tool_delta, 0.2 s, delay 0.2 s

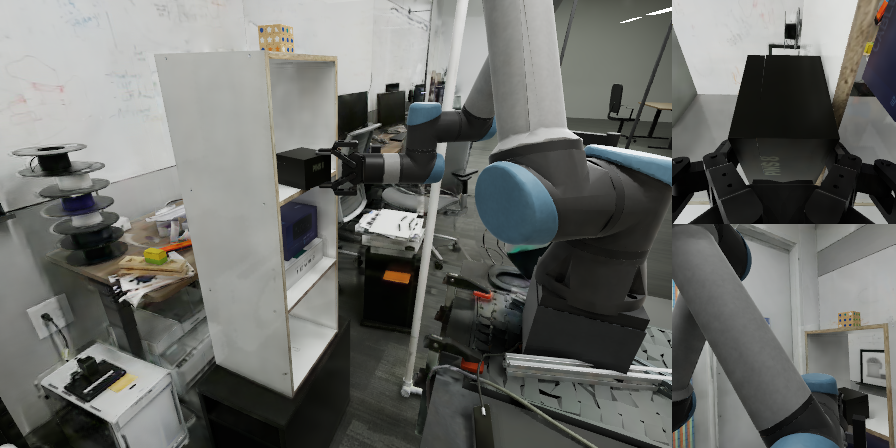R -39 227 836, -100 0 1, 0 100 0, 70. Camera 269, 0 41 91, 100 0 0

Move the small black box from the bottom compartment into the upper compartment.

R500501500500500500515
